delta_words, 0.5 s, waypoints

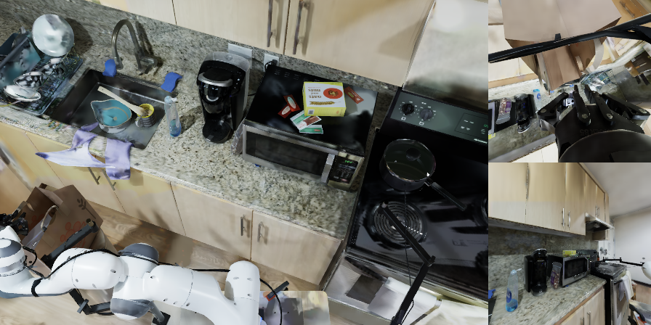R -798 1392 641, -1 58 82, -93 -30 21, 21. Camera 1617, 0 85 53, 100 0 0

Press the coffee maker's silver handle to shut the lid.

R right 24 up 41 away 27 tipnear 34 cw 3 tipleft 14 open 1
